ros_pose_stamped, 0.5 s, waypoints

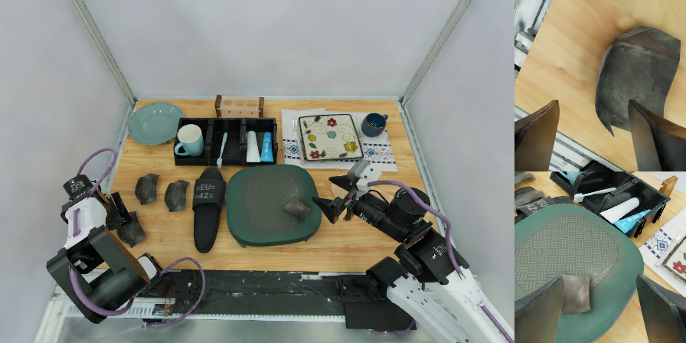R 189 -139 262, 66 73 -17, 75 -66 7, 64. L 151 469 54, 21 33 -92, 58 -80 -15, 64. Camera -112 13 856, 51 2 -86, 2 -100 -1
right_pose: {position: {x: 0.1893, y: -0.1393, z: 0.2615}, orientation: {x: -0.687, y: -0.333, z: -0.599, w: 0.242}}
right_gripper: {position: 0.0636}
left_pose: {position: {x: 0.1512, y: 0.4686, z: 0.0541}, orientation: {x: -0.937, y: -0.289, z: -0.149, w: 0.128}}
left_gripper: {position: 0.0639}

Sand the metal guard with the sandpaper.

right_pose: {position: {x: 0.1893, y: -0.1393, z: 0.2614}, orientation: {x: -0.687, y: -0.333, z: -0.599, w: 0.242}}
right_gripper: {position: 0.0638}
left_pose: {position: {x: 0.1529, y: 0.4549, z: 0.1236}, orientation: {x: -0.939, y: -0.288, z: -0.148, w: 0.113}}
left_gripper: {position: 0.0690}
